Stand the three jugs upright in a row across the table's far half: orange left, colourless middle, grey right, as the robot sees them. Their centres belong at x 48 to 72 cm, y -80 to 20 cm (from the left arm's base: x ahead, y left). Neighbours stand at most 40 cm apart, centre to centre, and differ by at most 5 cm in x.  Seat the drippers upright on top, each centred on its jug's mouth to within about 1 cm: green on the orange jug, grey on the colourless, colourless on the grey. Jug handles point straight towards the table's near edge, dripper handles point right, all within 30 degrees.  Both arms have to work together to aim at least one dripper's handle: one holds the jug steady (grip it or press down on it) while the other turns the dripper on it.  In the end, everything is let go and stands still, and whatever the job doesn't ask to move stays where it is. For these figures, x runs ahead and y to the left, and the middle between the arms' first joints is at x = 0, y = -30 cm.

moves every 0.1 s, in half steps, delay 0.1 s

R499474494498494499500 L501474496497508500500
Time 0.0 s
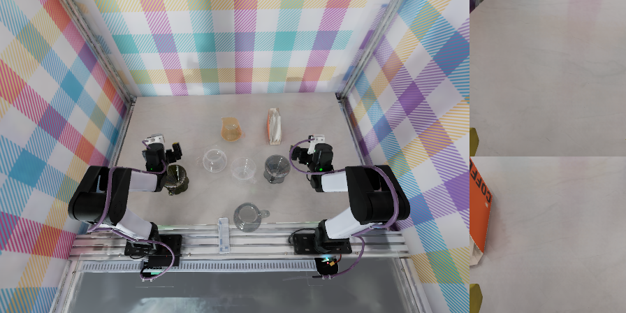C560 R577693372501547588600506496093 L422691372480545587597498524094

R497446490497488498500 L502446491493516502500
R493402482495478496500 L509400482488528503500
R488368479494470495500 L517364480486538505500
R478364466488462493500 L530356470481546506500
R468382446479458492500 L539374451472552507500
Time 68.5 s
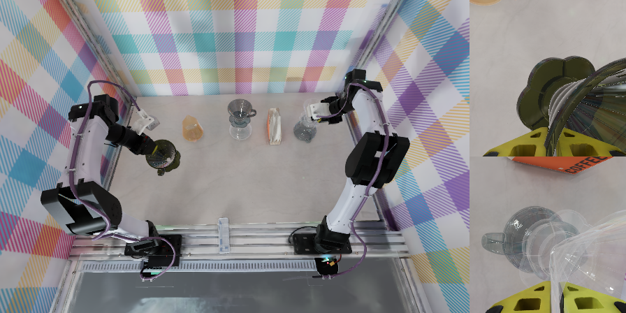C560 R585667391470588537483457589004 L431654347543588521577477440005

R501498506 L513446510495486494497
R501500506 L515468526490480487497
R500500503 L519478544488472483497
L521468566492468481497
R499506502 L523468580496462479497
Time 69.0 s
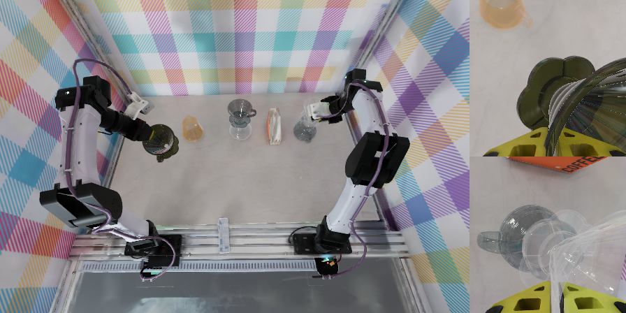C560 R585666391470587538483456588004 L432641353542586528582478447005

R499512502 L524476588496458479497
R500516500 L523490580496462479497
R500520497 L521496593494458481497
R500520497 L517498605496456482497
R500516497 L513496600498460483497
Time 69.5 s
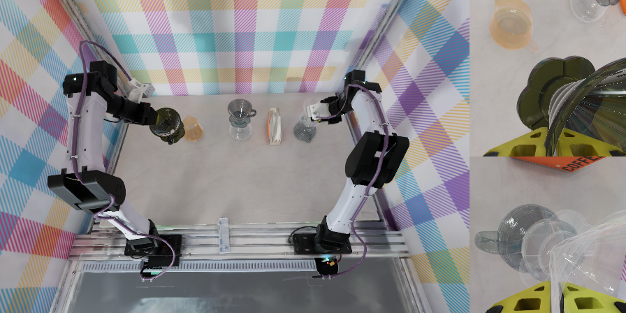C560 R585668392470587539482455588004 L436637366543584534589467469005

R500512497 L512506601495458486497
R500510497 L511510603492456487497
R500506497 L510510597494460491497
R500506497 L509524599496458492497
R498504496 L506534599496456495497
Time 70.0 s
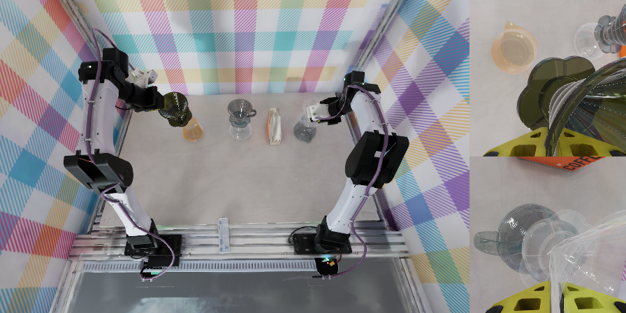C560 R585669392470587539482455587004 L439638380543583537590459488005

R498504496 L506534599499458494497
L502552591502464497497
L500570577504468498497
L497584568506472499497
R500502500 L497590555499478502497
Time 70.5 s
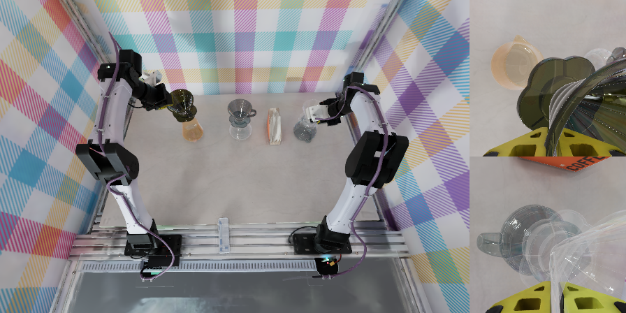C560 R585670392470588538482456588004 L441649390538584538589456508005

R500504500 L497578550496484502497
R500506500 L497566548493488502497
R499504502 L497582540485490504497
L498584533479492504497
L499552524489494504497
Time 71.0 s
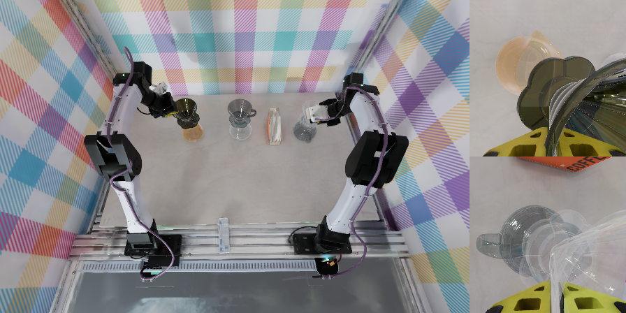C560 R585671392470587538482455588004 L440664394537588532588457518005

L499526514495494504497
R500502497500500500540 L500512510499494504497
R500502497500500500540 L500510510499494504497
R500502497500500500533 L500510510499494504497
R501498498500500500508 L498510509499494504497
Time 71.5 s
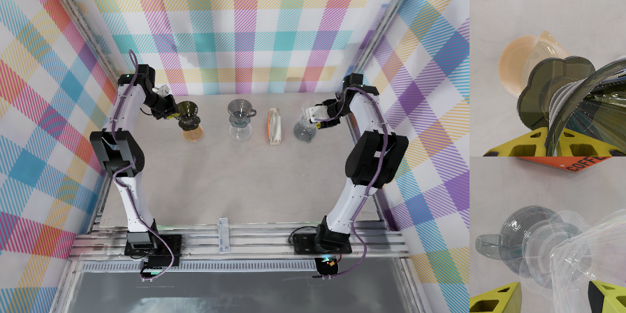C560 R585671392469587538482455588044 L440668395536589529588458520005

L498508509
L498508509
L497506510
L498506509
R504484491 L500502507
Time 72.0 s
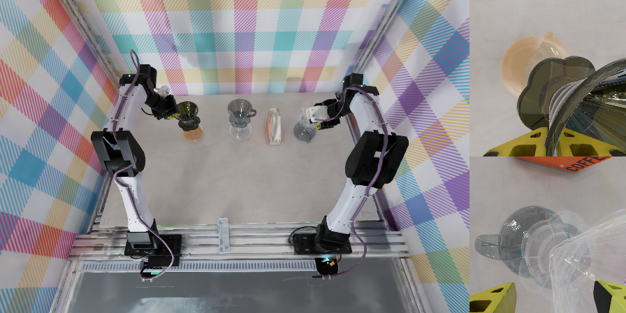C560 R585671392469587539482455587049 L440669396534590528589460523005

R510468483 L501500506
R516448475 L501498506
R524430468 L502498504
R490440463500508510500 L502498504
R452460454499514522500
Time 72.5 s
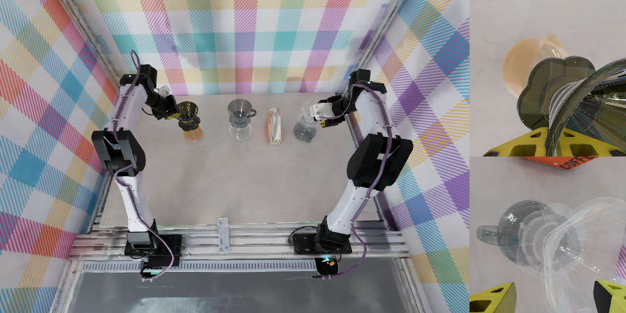C560 R588663390470586542482452586049 L440669396533590529589460523005

R435484457496516525500
R419508475497518528500
R415520497501520528500
R412528504502524531500
R439514512505520524500
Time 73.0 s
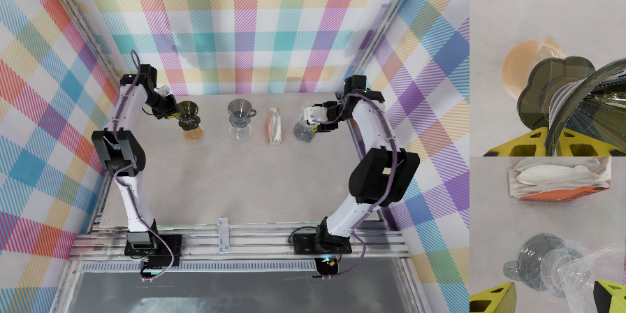C560 R575662381462582542495452588049 L440669397533590529589460522005

R440506517509522524500
R436504519511524526500
R416514512510524527500
R435506517509520522500
R437504521510522523500
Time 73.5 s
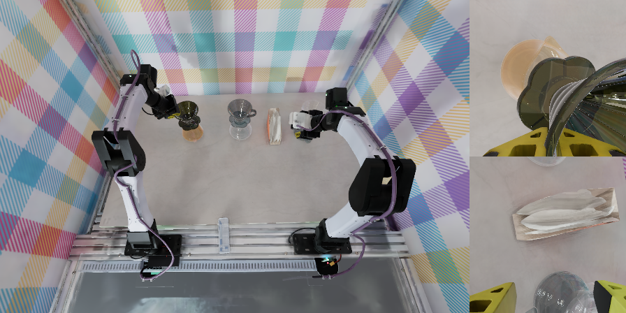C560 R561667378456576547510452587049 L440669397533590529589460522005

R439502522511526526500
R424510515511528528500
R443504520510522520500
R446500525512526521500
R446500529514530521500
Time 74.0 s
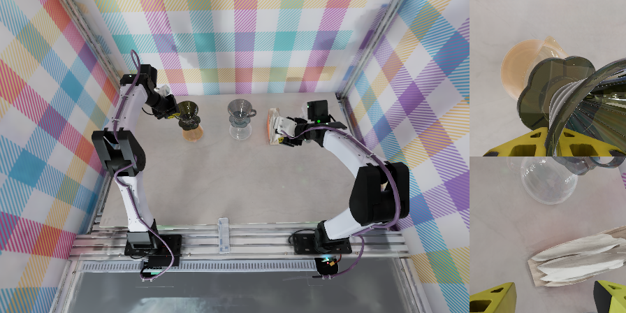C560 R546671376449569552523453585049 L440669397533590529589460522005

R429508522514532525500
R444502521513526520500
R448494529514530521500
R446492532516534525500
R431502526515534526500
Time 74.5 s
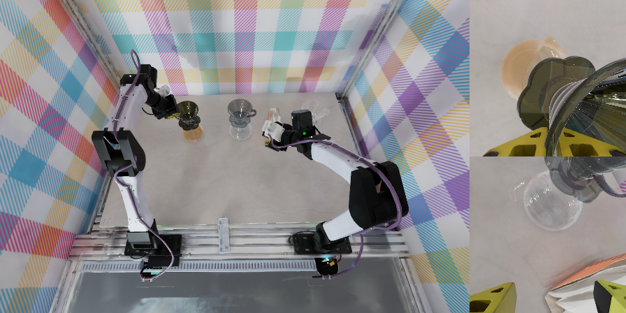C560 R533675375447561559539455581049 L440669397533590529589460522005

R446500525513528522500
R450502530513530522500
R446512532512534524500
R429528525510536527500
R446526519506528522500
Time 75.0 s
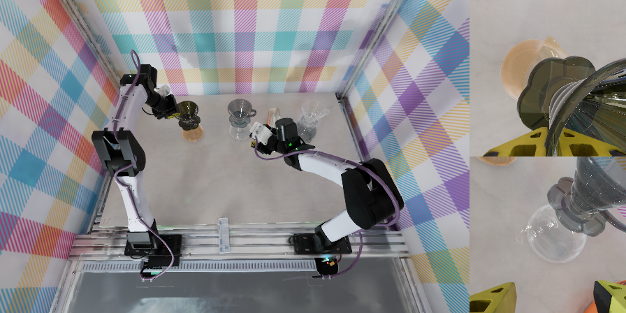C560 R520676373446552566550457575049 L440669397533590529589460522005

R451516526509532524500
R448510529512536527500
R432518524513538530500
R447518518509530524500
R452512521511532526500
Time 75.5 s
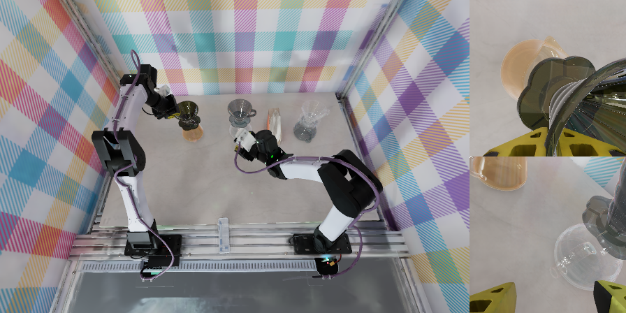C560 R505682371446545571561464570049 L440669397533590529589460522005

R450504527514536531500
R432510524515538534500
R443502520512530527500
R444488525514532531500
R443484530517536535500
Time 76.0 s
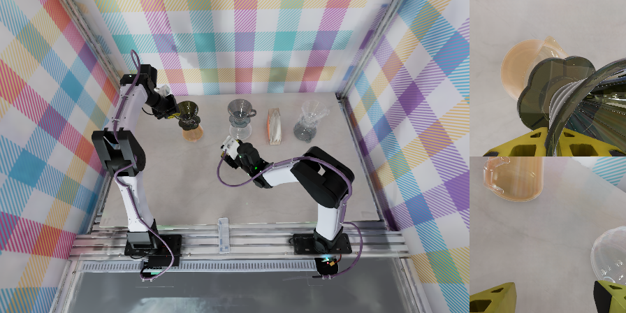C560 R493688368449540576571470563049 L440669397533590529589460522005

R428498529517538538500
R445506517513530530500
R448506513512532531500
R448502519512536534500
R431506519514538538500
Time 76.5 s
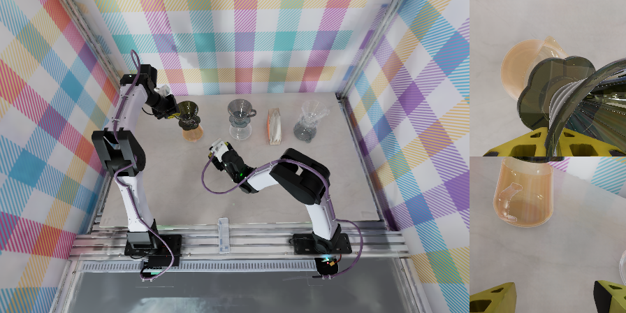C560 R480690369453530583581477554049 L440669397533590529589460522005

R450510507510530530500
R458516509508530529500
R466514519508532529500
R458516523508532529500
R462522511506526525500
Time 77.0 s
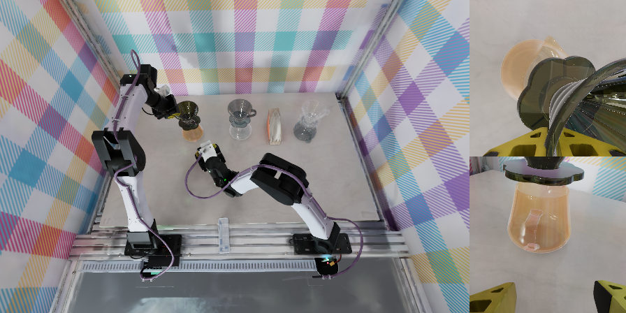C560 R467691370459520589589488544049 L440669397533590529589460522005

R471524506506524522500
R490522507505522516500
R496520515505520514500
R500520517503518512500
R494520518503516512500
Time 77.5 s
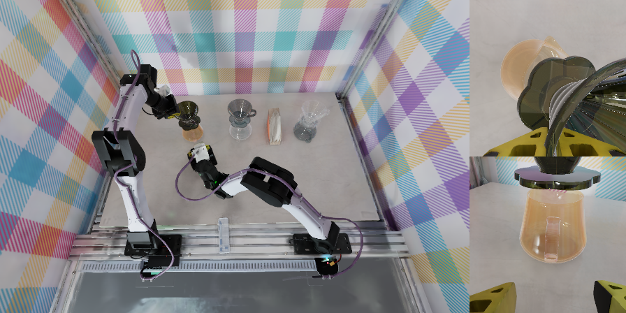C560 R460692371463515592592494538049 L440669397533590529589460522005

R494526518503516510500
R497532518502516507500
R498536516501516506500
R501536516501514506500
R504536511499514504500
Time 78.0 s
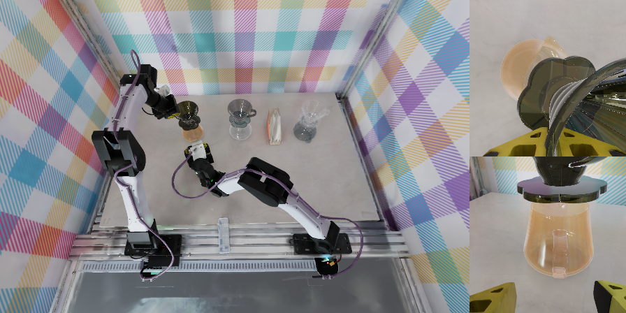C560 R457691373464512593593498536049 L440669397533590529589460522005

R508538509499514502500
R512538507499512502500
R512538507500512500500
R511540506500512500500
R511540506500512500500
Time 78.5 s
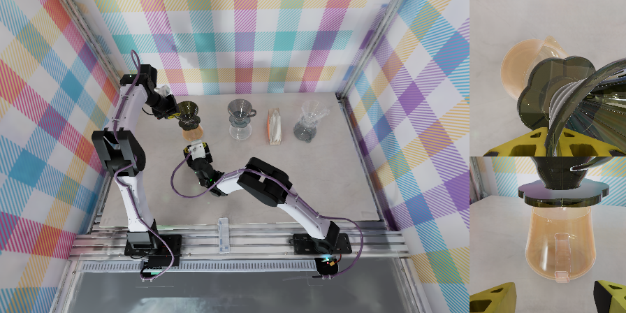C560 R456691374465511593593499536049 L440669397533590529589460522005

R512534504499510502500
R509516502500508503500
R502492501502504507500
R497486500504502505500
R496490499
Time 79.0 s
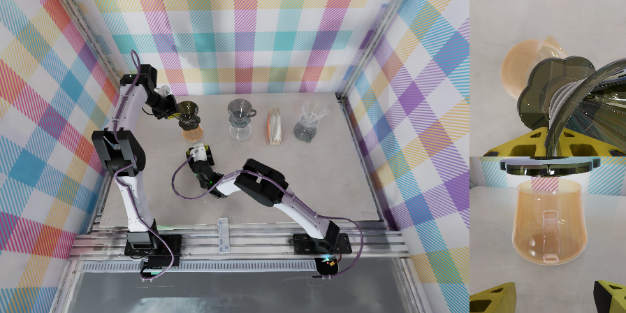C560 R458696374470512594595498531049 L440669397533590529589460522005

R497496498
R497502498
R497502498
R498504499
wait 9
R492504517
R488506533498502499500
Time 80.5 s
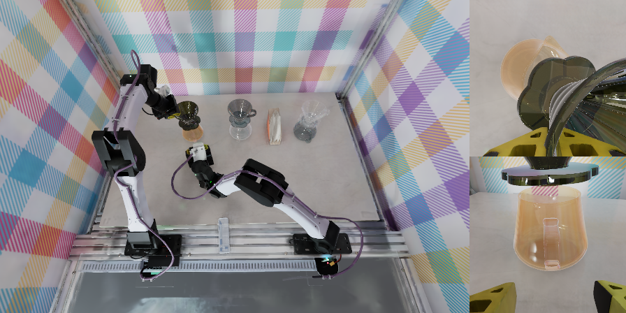C560 R458695375470511595595499530049 L440669397534590529589460522005

R486508549
R488514553
R498520553495502494500
R501524546496502492500
R501522536494500491500
